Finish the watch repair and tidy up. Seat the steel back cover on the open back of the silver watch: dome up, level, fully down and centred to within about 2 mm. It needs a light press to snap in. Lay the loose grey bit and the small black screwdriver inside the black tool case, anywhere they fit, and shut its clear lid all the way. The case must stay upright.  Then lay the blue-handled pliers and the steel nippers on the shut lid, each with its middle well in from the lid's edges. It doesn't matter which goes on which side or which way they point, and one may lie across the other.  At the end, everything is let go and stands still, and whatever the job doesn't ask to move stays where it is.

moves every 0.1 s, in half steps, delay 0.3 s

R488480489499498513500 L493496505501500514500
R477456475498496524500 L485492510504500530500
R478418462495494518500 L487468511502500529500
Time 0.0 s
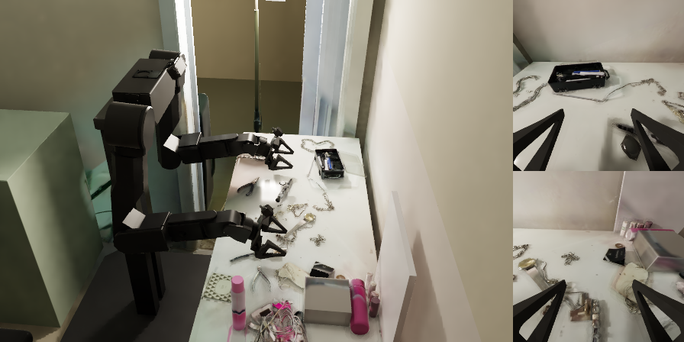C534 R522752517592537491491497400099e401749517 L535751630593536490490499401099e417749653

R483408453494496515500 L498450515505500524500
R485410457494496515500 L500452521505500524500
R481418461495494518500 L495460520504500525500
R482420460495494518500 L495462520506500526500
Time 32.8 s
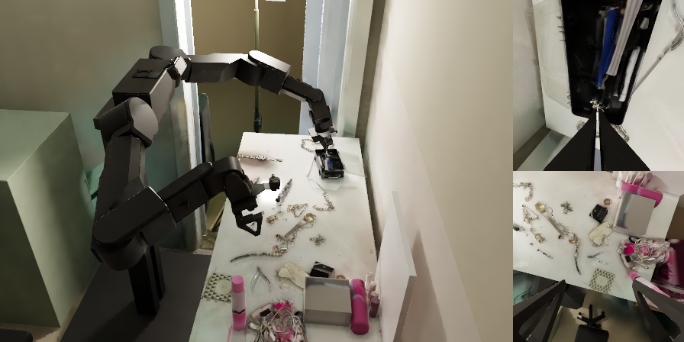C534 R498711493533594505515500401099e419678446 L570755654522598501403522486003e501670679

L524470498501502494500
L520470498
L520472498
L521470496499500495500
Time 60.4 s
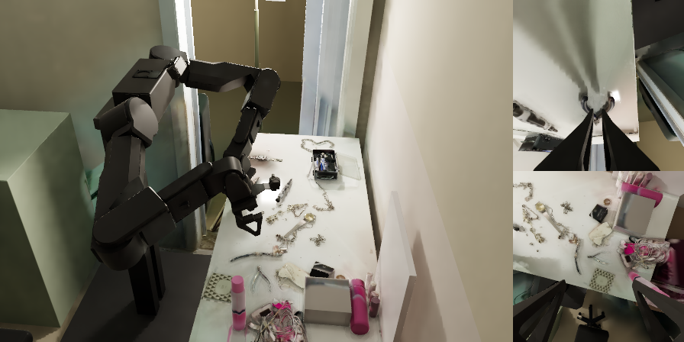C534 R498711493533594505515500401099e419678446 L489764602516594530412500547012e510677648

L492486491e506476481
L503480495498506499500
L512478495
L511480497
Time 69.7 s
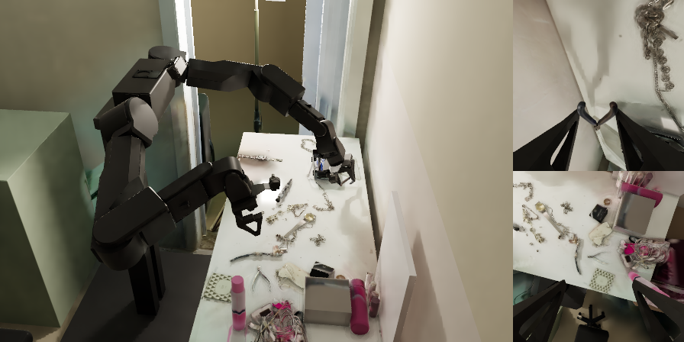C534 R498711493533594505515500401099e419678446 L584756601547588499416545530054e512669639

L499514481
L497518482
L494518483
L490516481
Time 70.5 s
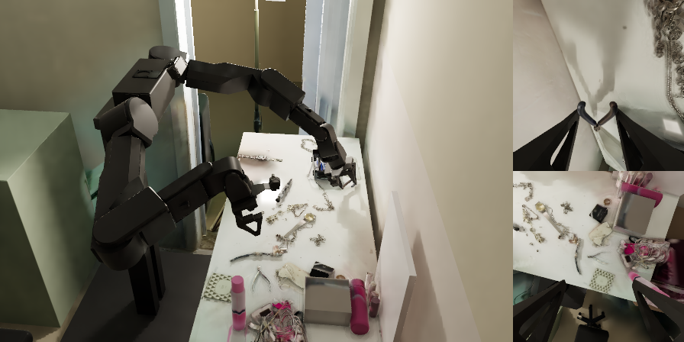C534 R498711493533594505515500401099e419678446 L586760602548588499416546529054e512672637

L489508482494500503490
L496500491
L497500494
L498500496
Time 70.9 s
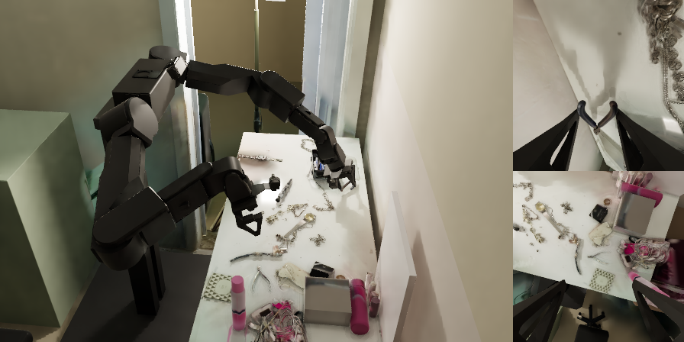C534 R498711493533594505515500401099e419678446 L585762600547588499416545531054e512673636

hold
L499480497
L500462500
L496444516502496501490
L494426538503490502490
L502424573506484501490
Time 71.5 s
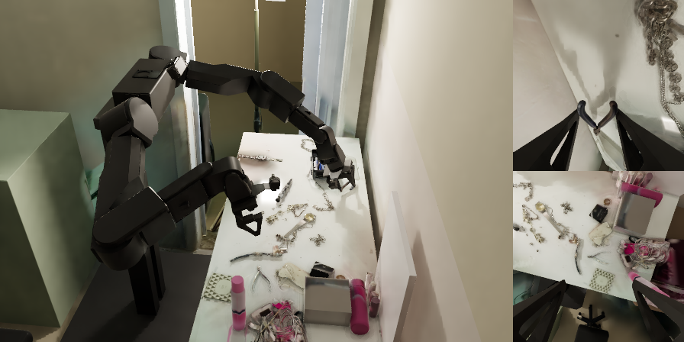C534 R498711493533594505515500401099e419678446 L583762600546589500416544531054e512673637

L502432584508480502490
L493446577509480505490
L488450569509482505490
L490448570510482503490
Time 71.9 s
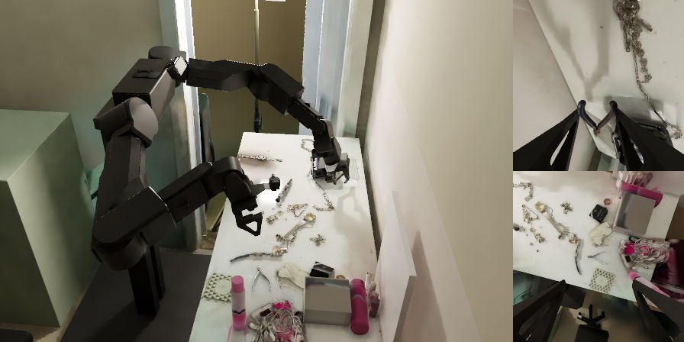C534 R498711493533594505515500401099e419678446 L578756606540591508411537527054e512669644

L496448571509482500490
L505454551504488498490e490486545
L505458540504490498490e491488541
L500466537504490498490
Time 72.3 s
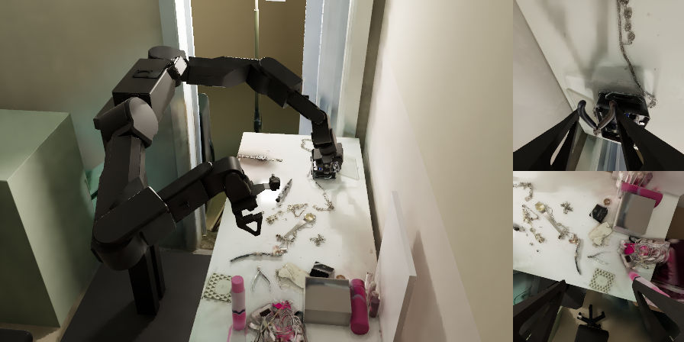C534 R498711493533594505515500401099e419678446 L573753618532593519406528519054e511667652

L494474538503490499490
L498474540503490499490
L503474534501492498490
L505474528501494498490
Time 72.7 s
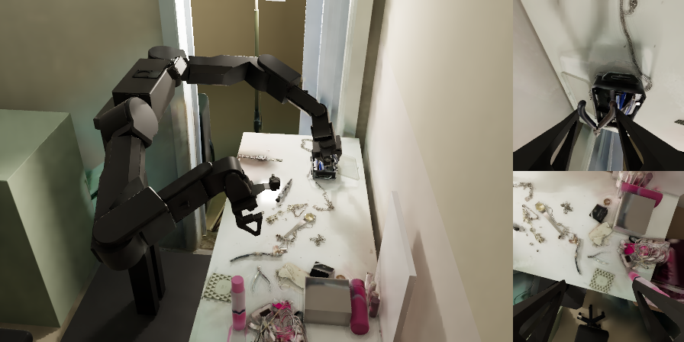C534 R498711493533594505515500401099e419678446 L570748626528592527404526513054e510666658

L505474528502494497490
L504474530502494497490
L502474529501494498490
L505474528502492497490
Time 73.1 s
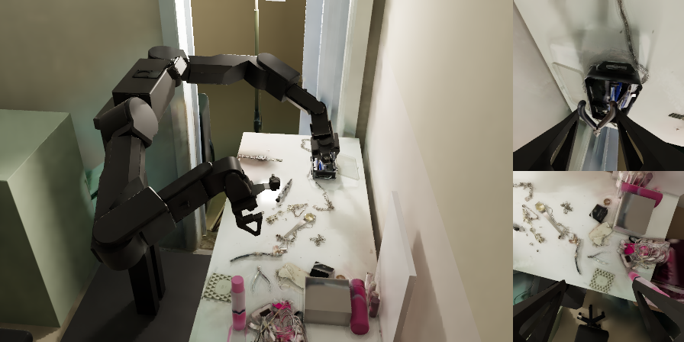C534 R498711493533594505515500401099e419678446 L569748630525592530403523510054e509665661

L509474521500494496490
L509476517
L512476516
L512476516
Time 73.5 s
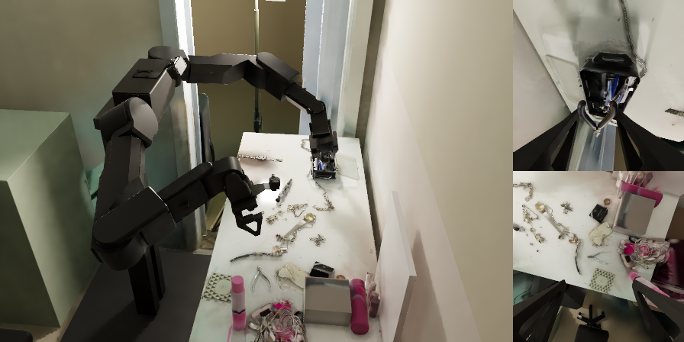C534 R498711493533594505515500401099e419678446 L567748632523592533403522508054e508665662

L512476516
L512476516
L512476511
L510482503
L504492498
hold
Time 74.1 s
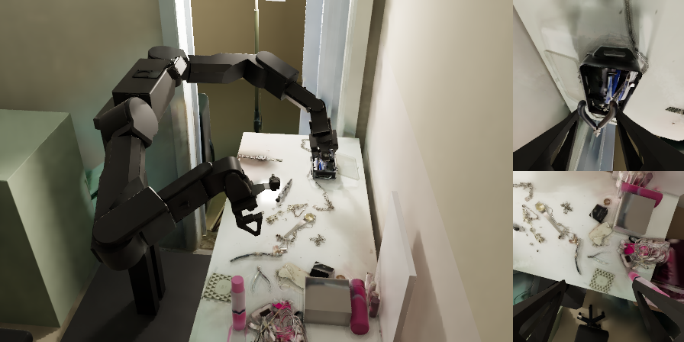C534 R498711493533594505515500401099e419678446 L568746634524591533403523506054e508665664

hold
hold
hold
L499488474498506503490
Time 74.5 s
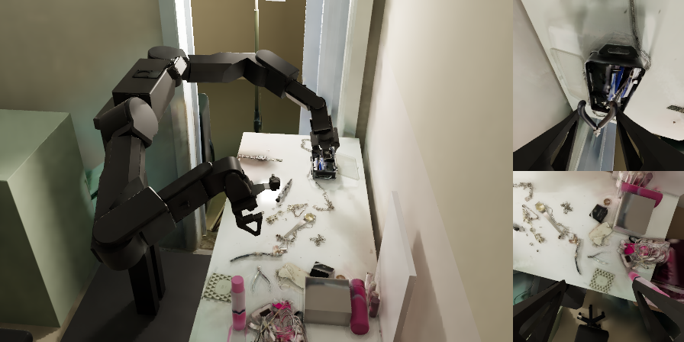C534 R498711493533594505515500401099e419678446 L568745634525591533403524506054e508664664

L499478446494514506490
L504468424494518503490
L506476430495512501490
L503480426496514502490
L501478427497516505490
L505470418494516503490
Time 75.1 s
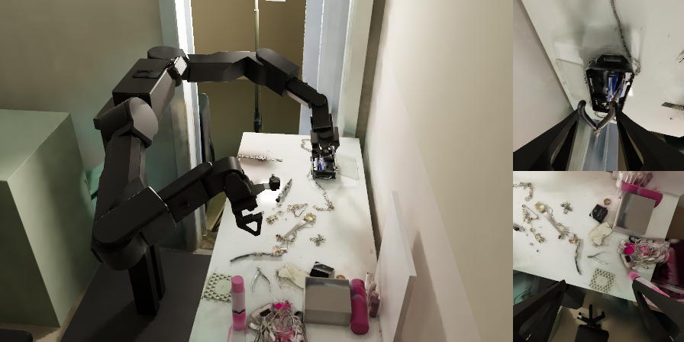C534 R498711493533594505515500401099e419678446 L568741627523593528403521512054e509661662

L511474437496510500490
L507486439495512501490
L505496434494518506490
L505492418495520504490
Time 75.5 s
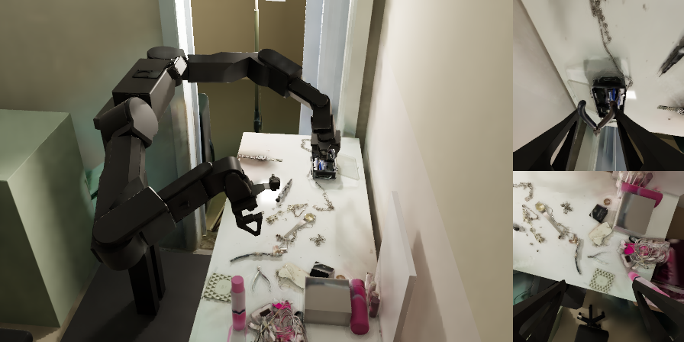C534 R498711493533594505515500401099e419678446 L566738616522595523404518521054e510660655

L507516423493520500490e508522442
L509544443493520500490e505536455
L495574460490516510490
L488596472497516510490
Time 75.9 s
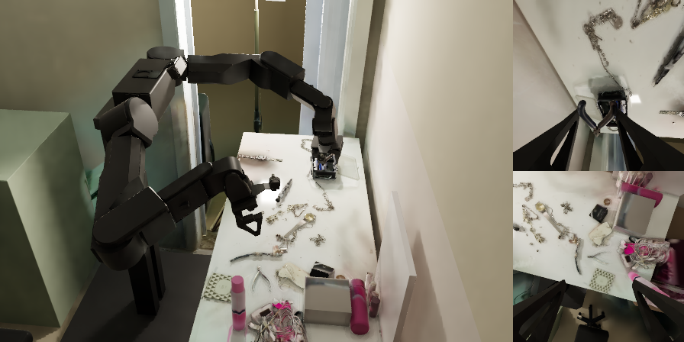C534 R498711493533594505515500401099e419678446 L566736604520597515406515531054e512659647

L489586475496514507490
L492574482498512503490
L493564489501508503490
L492548491502506504490
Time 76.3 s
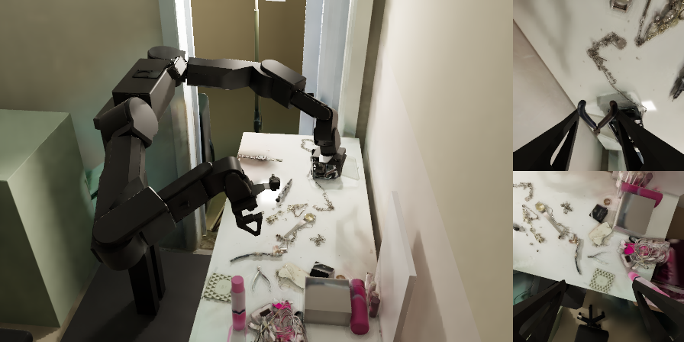C534 R498711493533594505515500401099e419678446 L568746595521598503413518546054e513664640

L492542493
L497540498
L495542501
L494540499
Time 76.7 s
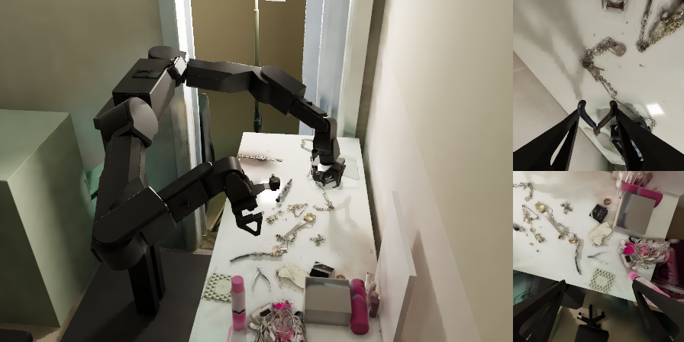C534 R498711493533594505515500401099e419678446 L568754594520598500415518550054e512668637

L495536497
L496534495
L493534496
L493536496
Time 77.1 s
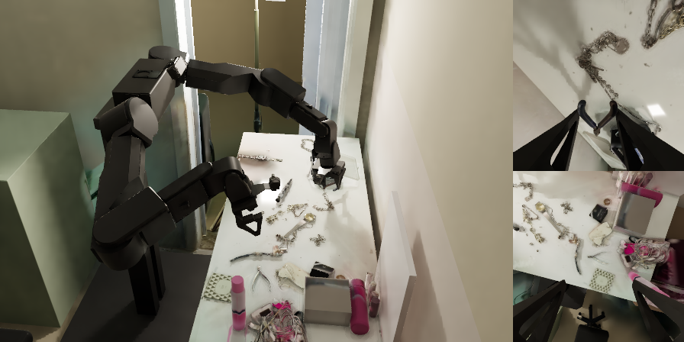C534 R498711493533594505515500401099e419678446 L569758595520598500415518550054e512670635

L491530495
L491524495
L492518493
L492518493
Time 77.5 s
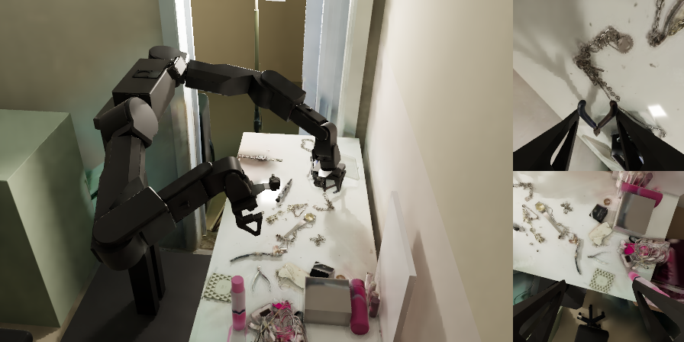C534 R498711493533594505515500401099e419678446 L569761595520598500415518550054e512671633

L492518493
L491518492
L491514492
L496508495
hold
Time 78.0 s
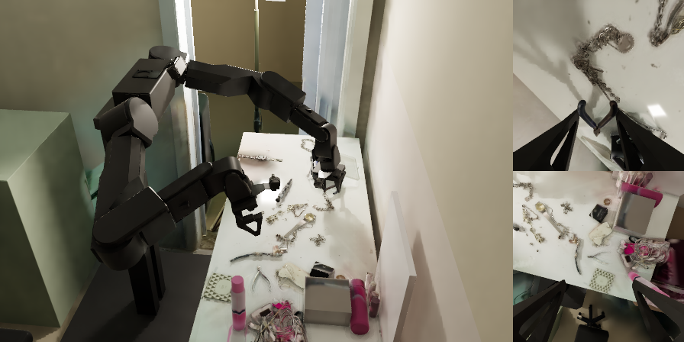C534 R498711493533594505515500401099e419678446 L569762595520598501415517550054e512672632

hold
hold
hold
L506502510
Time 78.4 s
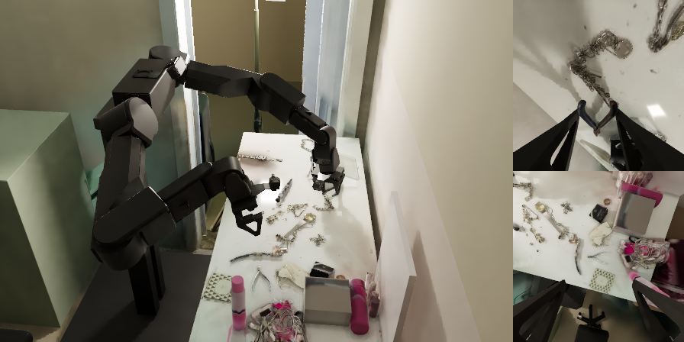C534 R498711493533594505515500401099e419678446 L568763594520598501415516550054e512673631

L511502520
L517500531
L521498533
L524496534
L526492535
